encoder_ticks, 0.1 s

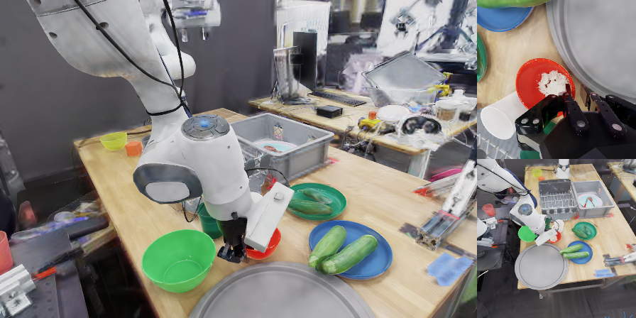R joints -37 31 21 -139 20 181 -154, 505 -132 42, 26 11 -96, -88 -38 -28, 23. Camera 231 -523 502, 51 75 -43, 81 -59 -6
1623,2399,2291,461,2272,4104,295,23

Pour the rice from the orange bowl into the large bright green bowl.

1620,2402,2293,462,2270,4105,295,0
